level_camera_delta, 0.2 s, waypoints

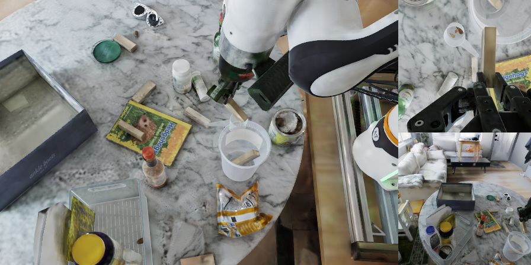R 56 609 393, -9 99 7, -67 -1 -74, 14. Camera 816, 0 89 45, 100 0 0

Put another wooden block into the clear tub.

R511487476506502507486
